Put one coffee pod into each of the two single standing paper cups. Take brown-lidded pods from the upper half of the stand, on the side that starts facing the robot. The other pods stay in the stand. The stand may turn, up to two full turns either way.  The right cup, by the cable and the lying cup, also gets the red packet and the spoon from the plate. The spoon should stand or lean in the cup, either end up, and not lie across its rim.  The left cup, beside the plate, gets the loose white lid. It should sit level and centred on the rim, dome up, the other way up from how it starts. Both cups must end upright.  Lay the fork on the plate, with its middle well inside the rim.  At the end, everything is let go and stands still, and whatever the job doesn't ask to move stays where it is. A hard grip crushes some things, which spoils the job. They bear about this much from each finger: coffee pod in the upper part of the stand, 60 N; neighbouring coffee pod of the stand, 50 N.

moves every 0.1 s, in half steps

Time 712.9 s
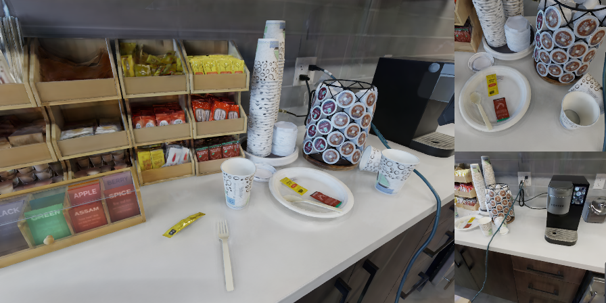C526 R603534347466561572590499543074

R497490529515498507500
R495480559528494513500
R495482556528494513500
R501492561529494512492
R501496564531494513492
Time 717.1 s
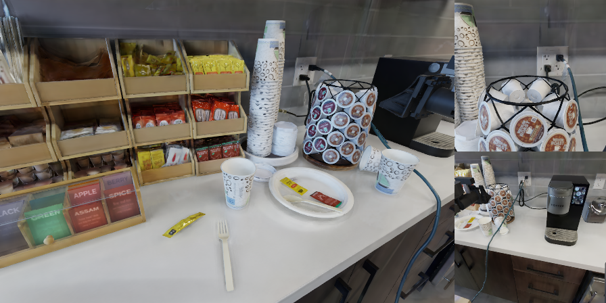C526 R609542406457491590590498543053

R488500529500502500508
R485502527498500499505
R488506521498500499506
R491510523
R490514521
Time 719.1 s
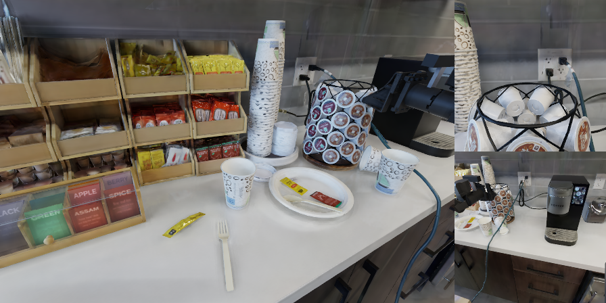C526 R604542415457491590590499543064

hold
hold
R500498500500500500495
R500498500500500500495
R500498500500500500492
R500498500500500500492
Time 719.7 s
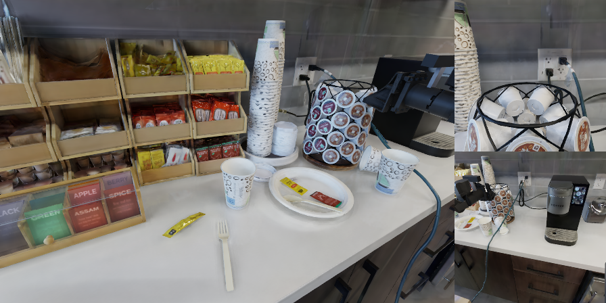C526 R604542415457491590590498543051

R500498500500500500492
R500498500500500500492
R500498500500500500492
R500498500500500500492
R500498500500500500492
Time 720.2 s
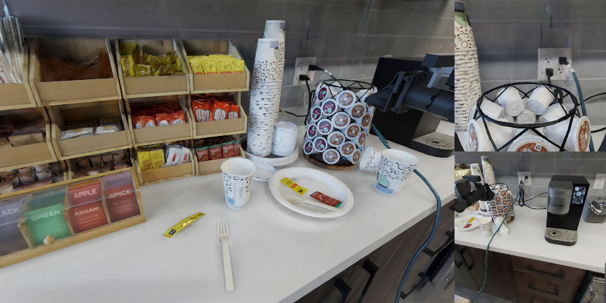C526 R604542415457491590590498543042

R500498500500500500495
R501498498500500500495
R501498498500500500506
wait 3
R507494485
R515490473
R518486460
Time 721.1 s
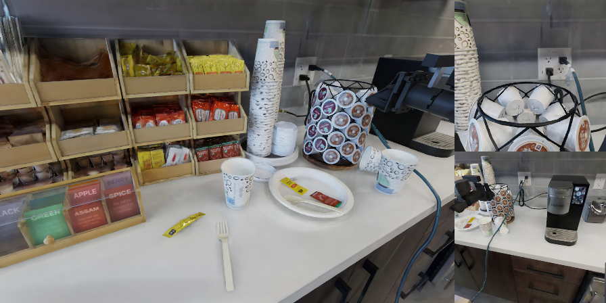C526 R604542414457491590590499543042

R520480449
R524476447
R524476447
R527480437498498499500
R532486428496498499500
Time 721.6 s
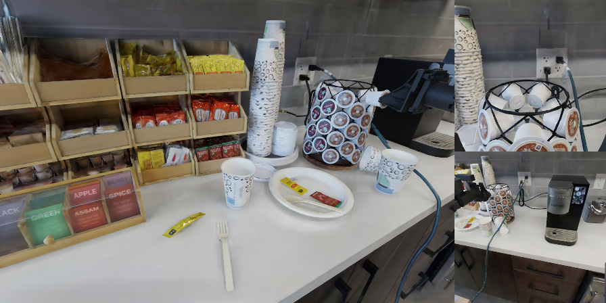C526 R609539405458493590591499542042

R536498423485502496500
R538512424477506491500
R526530435468508486500
R520550446459510484500
R519566453455512483500
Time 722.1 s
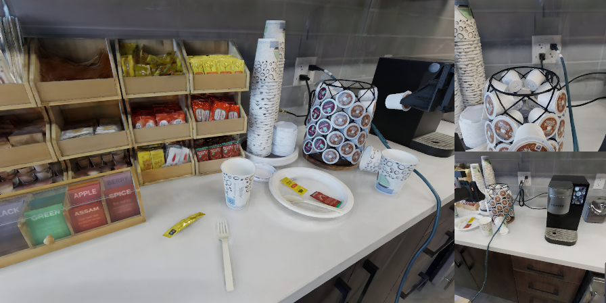C526 R614537394461504592592498539042

R521570457452514483500
R516556456453514481500
R515538455456514484500
R516530453457516482500
R519530453458516485500
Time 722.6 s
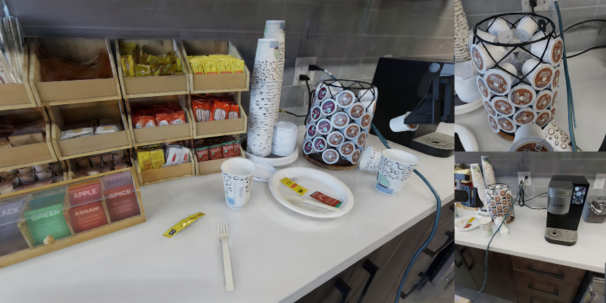C526 R617549385471537588595500532042

R515526460468512489500
R515528460467512490500
R513528463467512490500
R508520472472510492500
R505522478474510494500
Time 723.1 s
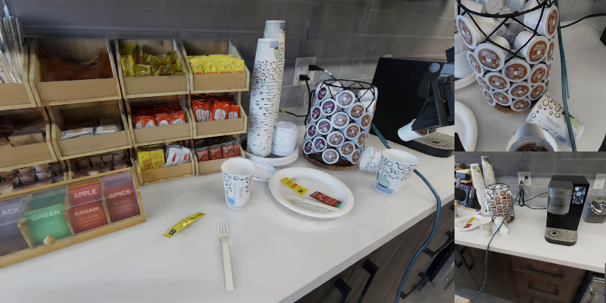C526 R620551379478554581596499526042

R505532478473510495500
R505536478470512495500
R503528484477510496500
R502524486479510498500
R502522486479510498500
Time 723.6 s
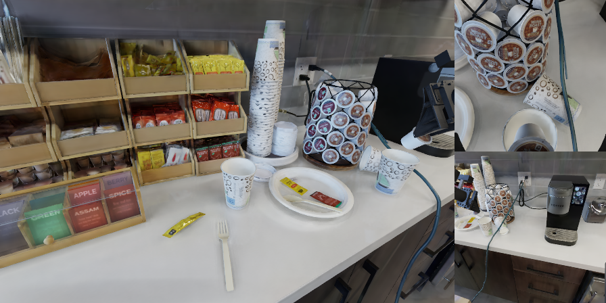C526 R620554376484566574597499523042

R502520488480508499500
R502516491486506498500
R501514493492506501500
R498510496494504500500
R497506500
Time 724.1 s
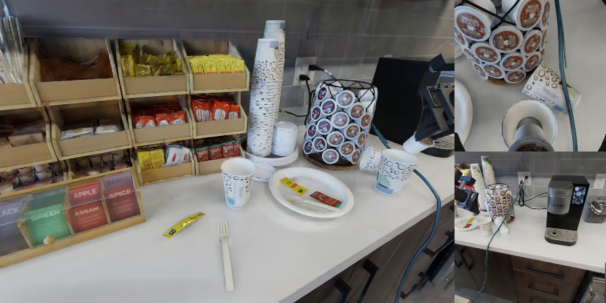C526 R621556374486571569598499521042

R496504502
R497504503
R497502503
hold
hold
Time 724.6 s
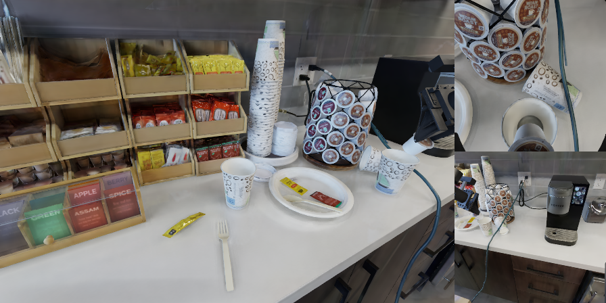C526 R621557374487571569598499520042

hold
hold
hold
R497512510493500499500
R494528519484500497500
R493544533484500497500
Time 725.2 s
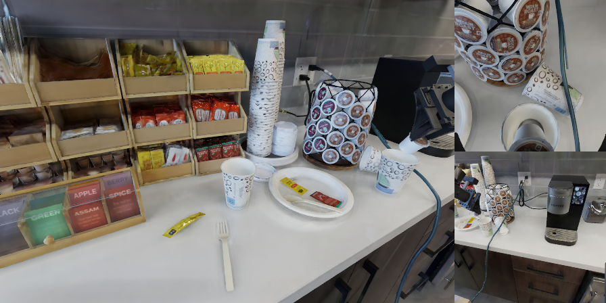C526 R620558378487573567598500520042

R494556532484500497500
R499546517488500498500
R498540512
R499530510
R498526512
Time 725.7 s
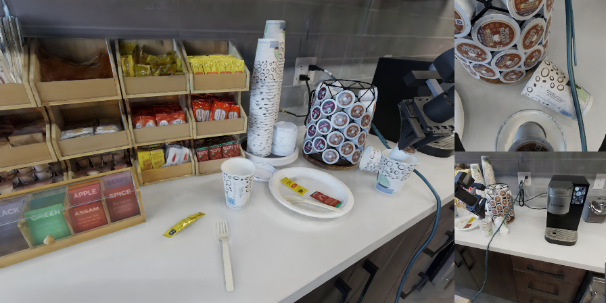C526 R619566382488577562598500520042

R498534512
R500538506
R502540501
R501536498
R500532500497500500500
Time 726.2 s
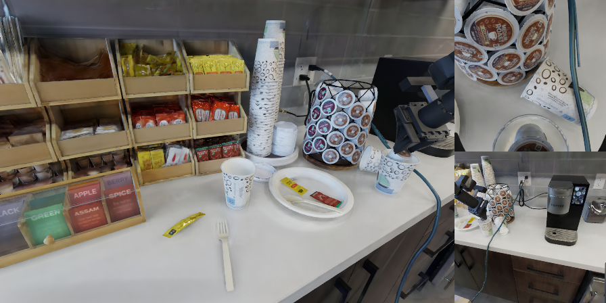C526 R619570383488577563598500520042

R500532500
R500534500
R501532498
R503526497
R501522496
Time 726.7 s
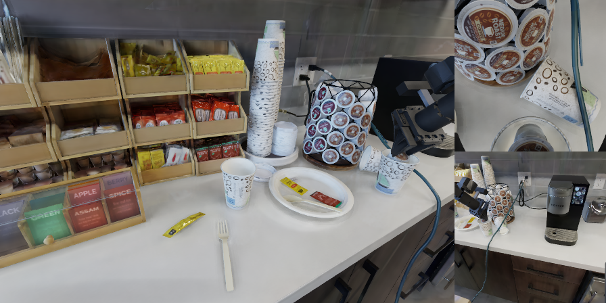C526 R619572384488577563598500519042

R501518496
R501518496
R502520494
R502516494
R501510496
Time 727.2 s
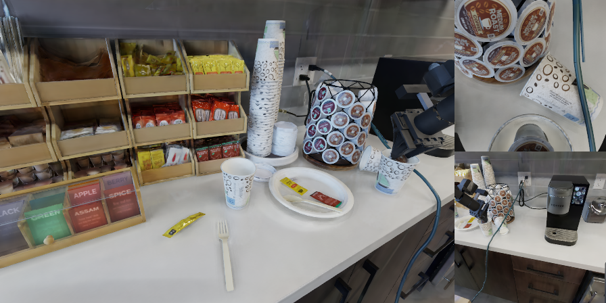C526 R619574383488578562598500519042

hold
hold
hold
hold
hold
R501500498498500499514
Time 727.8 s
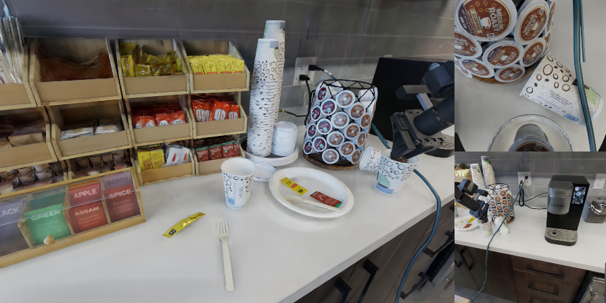C526 R619574383488577562598500519044

R501500498498500499512
R501500498498500499508
hold
hold
hold
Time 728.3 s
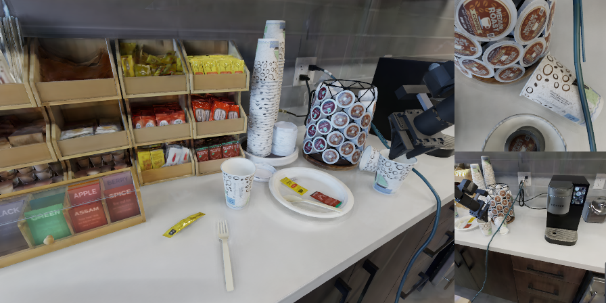C526 R619574383488577562598500519053

hold
hold
hold
hold
R500496503
R499496504
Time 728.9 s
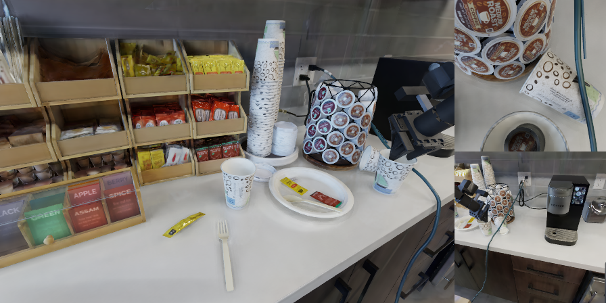C526 R619575383488578561598500519053

R499494504
R499496504
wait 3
R501476498506500500500
R501454496510500501500
R501424496526500504500
R502394494542500506500
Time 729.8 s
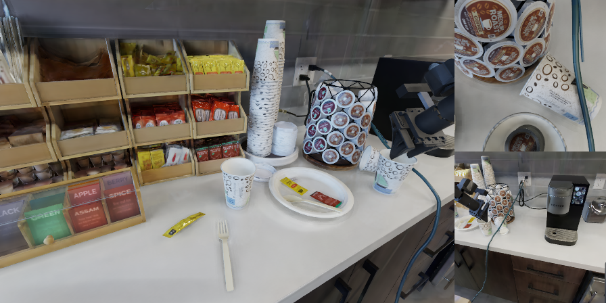C526 R619573383488578562598500519053

R501384493556500511500
R498390496563502512500
R491412508563506512500
R481426516562508510500
R469434524559512511500
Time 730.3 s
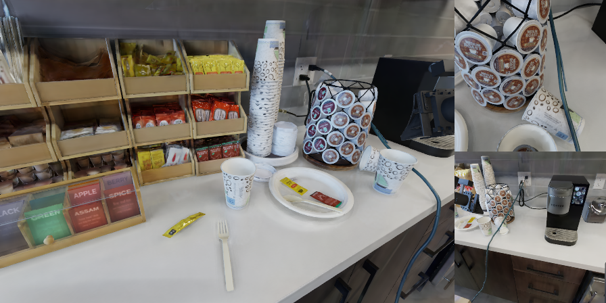C526 R618558382486552585598498518053

R462434526558514512500
R458432528558518512500
R460434526558518512500
R461436522556518514500
R462442520554518514500
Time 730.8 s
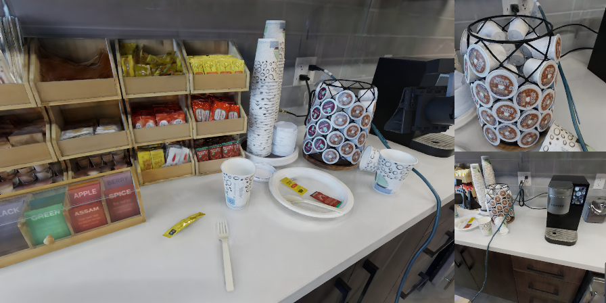C526 R608552387490525596599497511053

R465452520551518511500
R465464520546516510500
R466478516539514507500
R466484513536512504500
R472488518531510503495
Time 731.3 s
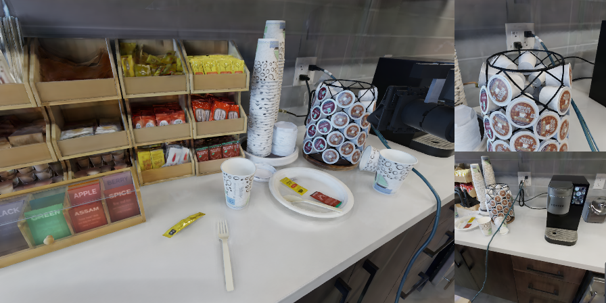C526 R597549392495502600600499505052

R479492522527508502495
R488492521523508501500
R493484518520506501500
R494472516519504503493
R496466517516502503495
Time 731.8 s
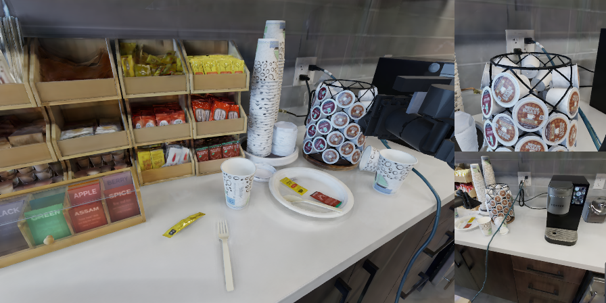C526 R595552397498494600600497502042

R500472518513500503500
R503482518509500502500
R503490518507500501500
R504494517
R504492511
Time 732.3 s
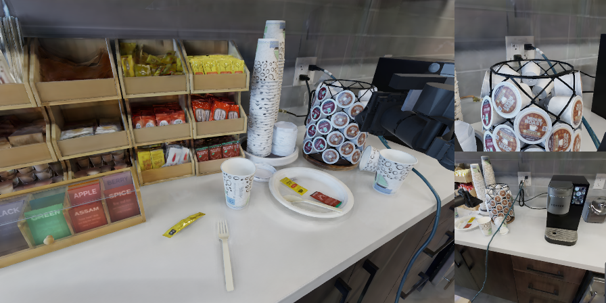C526 R594551400499492600600498501043

R503488505
R500486503
R500486503
R500486503
R500490503
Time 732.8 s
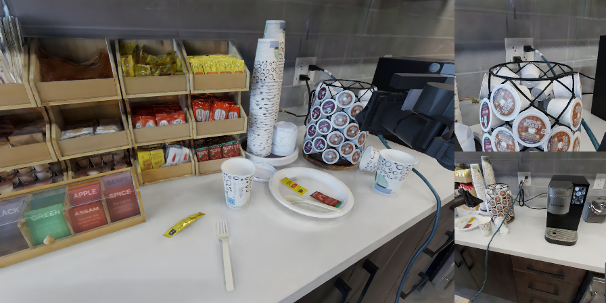C526 R594550400499491600600498501043

R500492503
hold
hold
hold
hold
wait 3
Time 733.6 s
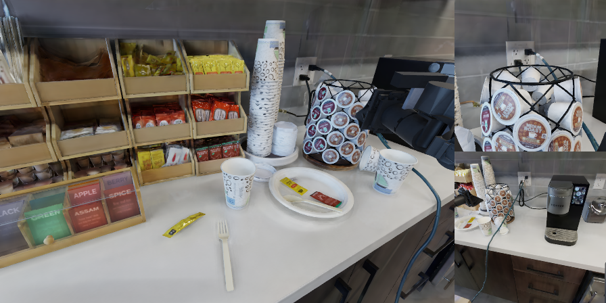C526 R594549401498489599600499502043

R500504516498500499513
R501506530498498499513
R500506528497498497508
R501508527497500497505
R499510523496500499506
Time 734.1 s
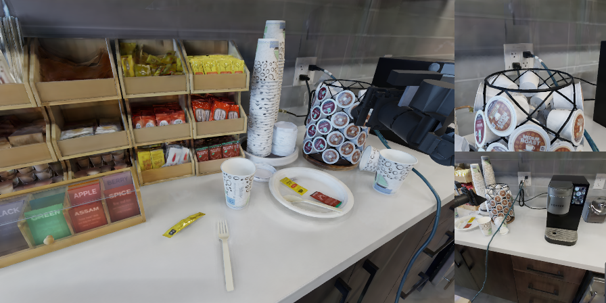C526 R595548406498487599600499501061

R498512521
R500514518494500498500
R501514517494500498500
R500512516494500498500
R498512514494498498500
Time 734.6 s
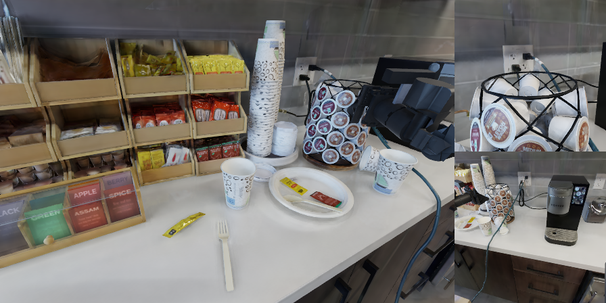C526 R595548410499487599600499501063

R498514514494498498500
R498514514494500498500
R498516509494500498500
R499516504494500498500
R500516500494500498500
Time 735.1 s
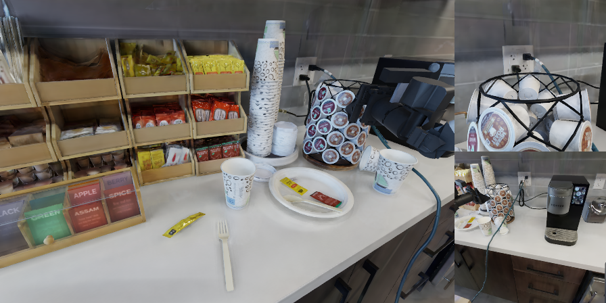C526 R595548412499487599600499501063

R500514500494500498500
R500514500494500498500
R500514500494500498500
R500512500
R500508500
R500506500
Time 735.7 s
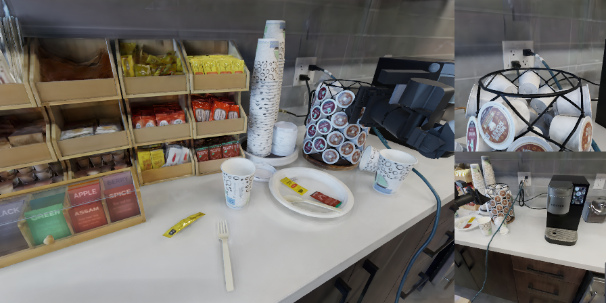C526 R595550412498489599600498501063

hold
hold
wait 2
R500498500502500501495
R500498500502500501495
R500498500502500501492
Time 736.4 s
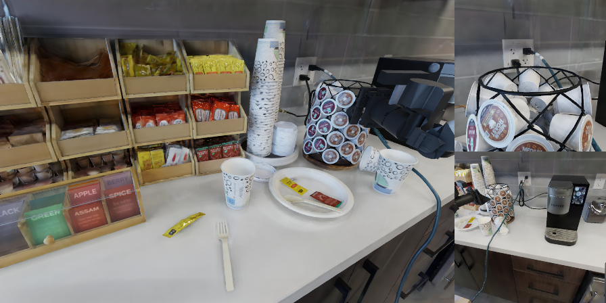C526 R595550412498490599600498501056

R500498500502500501492
R500496500502500501495
R500496500502500501492
R500496500502500501492
R500496500502500501492
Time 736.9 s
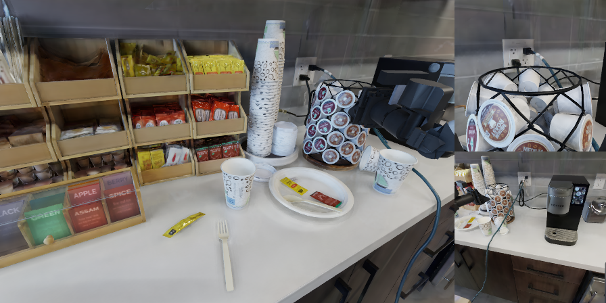C526 R595550412498490599600497501043

R500496500500500500492
R500496500502500501495
R500496500502500501495
R500496500500500500495
R500496500500500500506
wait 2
R500492484
R499488470
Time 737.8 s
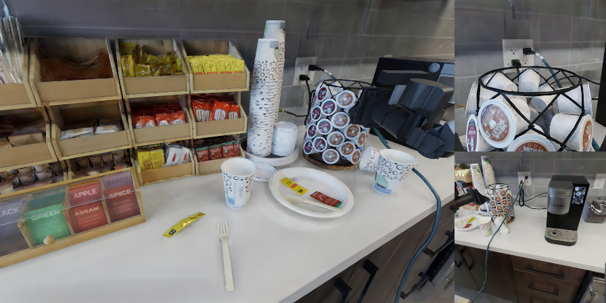C526 R595550412498490599600498501042

R499484455
R505480444
R502476439
R499472439
R501474430499502502500
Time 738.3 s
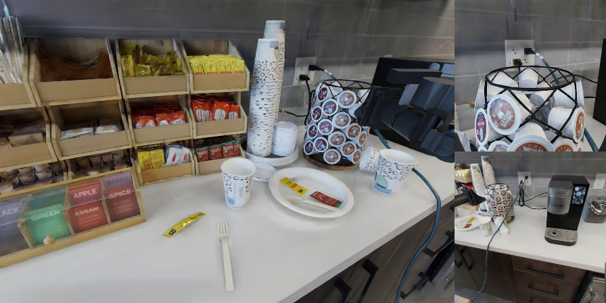C526 R595548404497491600600497502042

R503476419497504500500
R486488412488496498500
R467500412481488497500
R466512432480488496500
R453528444474482496500
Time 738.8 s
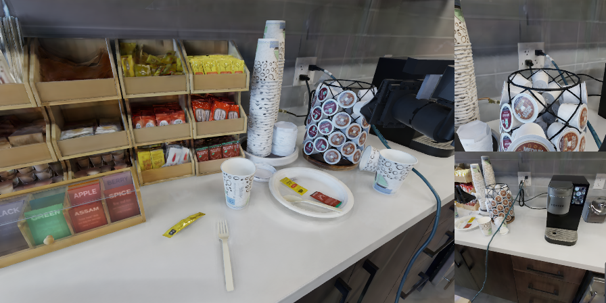C526 R590543391492494599600498508042

R441544452468478494500
R440546457467476493500
R425534455470472493500
R418516454471468494500
R425510455474470496500
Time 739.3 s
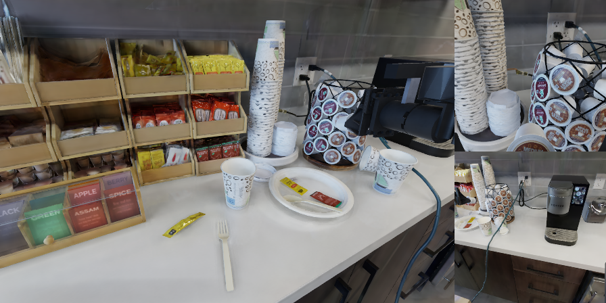C526 R577550384477512597597496523042

R422512453474468494500
R422520450471468491500
R432522453474472491500
R425526452472472490500
R424542451468470486500
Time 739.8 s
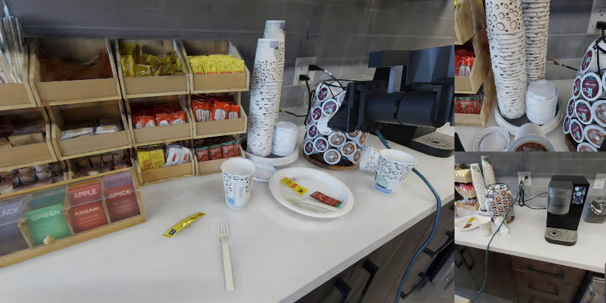C526 R563549378461523589591498540042

R432548456469474484500
R431552452469470481500
R429552448467470480500
R438544453471472481500
R433544449473470480500
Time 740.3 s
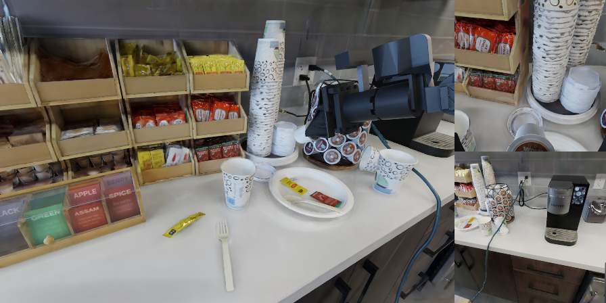C526 R549552372449538577583498556042

R432546445471468475500
R442544451474472478500
R438540450475470477500
R438538450477470475500
R445532459481474479500
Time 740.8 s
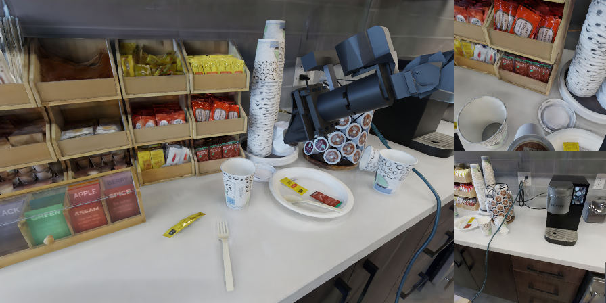C526 R535555367441551563573500569042

R450530460483476480500
R461532459486480480500
R465530467487482481500
R469528469489484483500
R480528470490486487500
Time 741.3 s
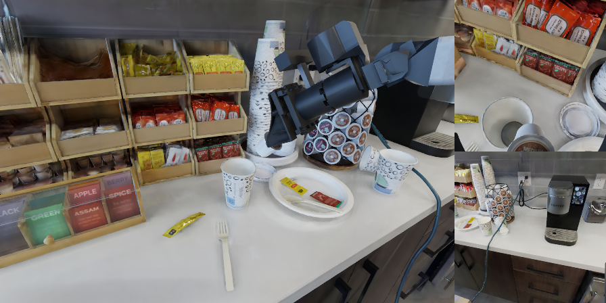C526 R526555363438557554565500576042

R485526474492488488500
R488524477492490488500
R486520480493490489500
R484518479495490490500
R484518476496490489500
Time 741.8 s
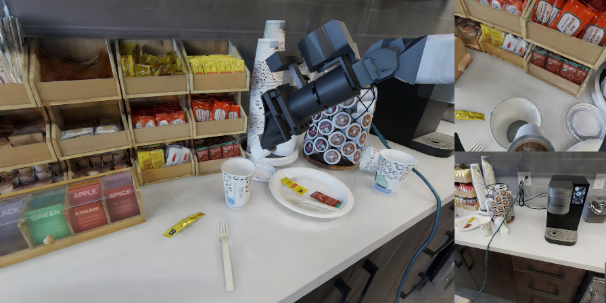C526 R523556362437560550563500578042

R482520477496490489500
R487520481495490490500
R494522482495492490500
R501522483495494490500
R502520486496496492500
